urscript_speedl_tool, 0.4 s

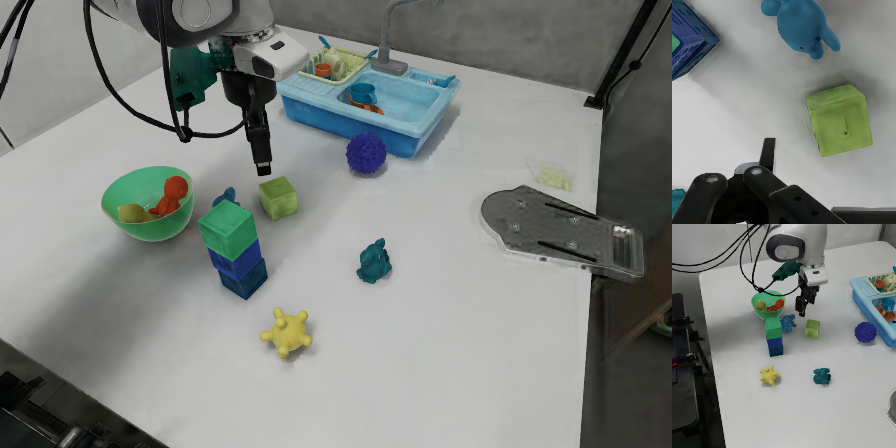R -120 408 539, -1 100 3, -24 -3 97, 79. Camera 556, 1 72 69, 100 -1 0

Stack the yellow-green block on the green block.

speedl(in_tool([-0.019, 0.032, 0.059, -0.01, -0.01, -0.32]), a=5)
rq_move(21)
